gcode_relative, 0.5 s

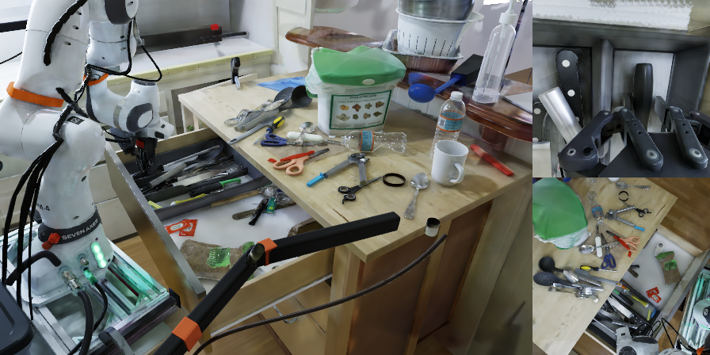R 383 314 -164, -3 16 -99, 24 96 15, 39. Camera -248 -829 594, 62 57 -54, 67 -74 0

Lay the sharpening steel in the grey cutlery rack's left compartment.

G91 G1 X9.9 Y-14.9 Z84.1 A-1.5 B-0.8 C-0.7 S39.3
